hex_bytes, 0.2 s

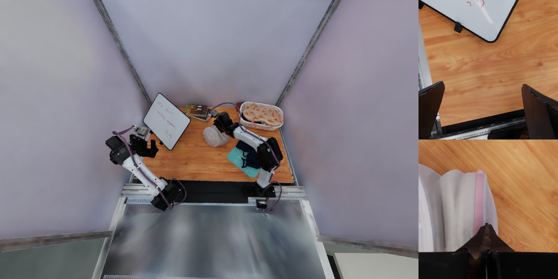R 72 810 598, -30 64 71, 75 -31 59, 0. L -346 687 363, 20 62 76, 96 1 -27, 84. Camera 967, -1 86 52, 100 1 0

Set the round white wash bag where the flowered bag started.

85B6E47DE7EF804803FFF800800800800800800000
